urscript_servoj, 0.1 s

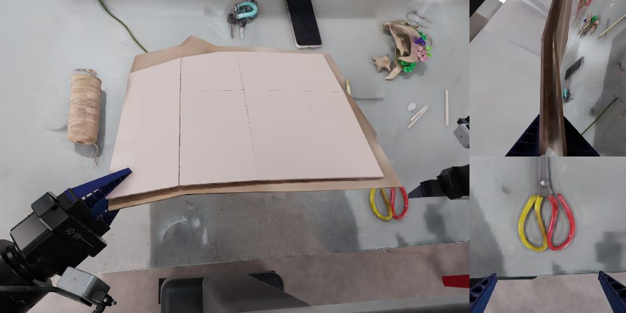R joints -44 -105 49 -135 -92 69 -42, 214 -334 143, 0 0 -100, 0 -100 0, 103. L joints 42 31 28 -120 -39 -66 68, 234 253 237, 65 -76 -1, -40 -33 -85, 20. Camera 154 199 700, 23 -20 -95, -4 -98 20
servoj([-0.7600, -1.8407, 0.8509, -2.3615, -1.6016, 1.2024, -0.7376]) # right
rq_move(2) # right
servoj([0.7274, 0.5403, 0.4810, -2.0890, -0.6880, -1.1439, 1.1801]) # left
rq_move(206) # left

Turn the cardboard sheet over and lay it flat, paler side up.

rq_move(0) # right
servoj([0.6620, 0.4461, 0.4650, -1.9567, -0.7880, -1.2860, 1.5195]) # left
rq_move(255) # left
